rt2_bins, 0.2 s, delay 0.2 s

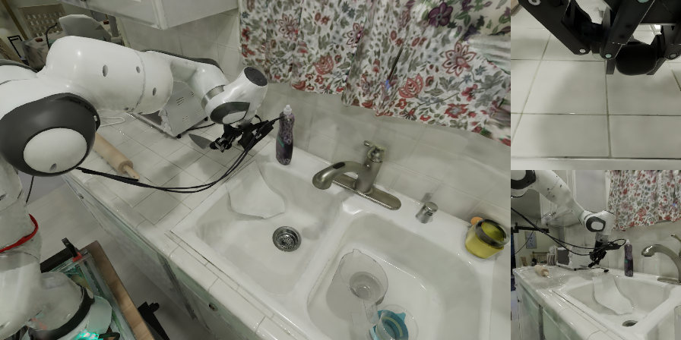R 630 98 90, -4 43 -90, 99 13 2, 35. Camera 187 -490 687, 51 50 -70, 70 -72 0

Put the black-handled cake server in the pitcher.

0 128 128 128 128 128 128 255
